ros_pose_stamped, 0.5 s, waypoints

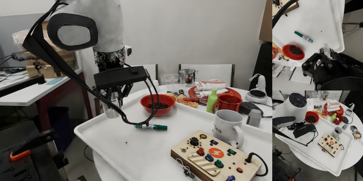R 426 94 141, 10 21 -97, -93 38 -1, 27. Camera 166 -343 403, 59 71 -39, 75 -66 -7
pose: {position: {x: 0.4261, y: 0.0937, z: 0.1408}, orientation: {x: -0.554, y: 0.824, z: 0.060, w: 0.100}}
gripper: {position: 0.0272}

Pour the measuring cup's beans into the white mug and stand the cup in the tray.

pose: {position: {x: 0.4110, y: 0.0922, z: 0.0931}, orientation: {x: -0.536, y: 0.835, z: 0.067, w: 0.103}}
gripper: {position: 0.0000}
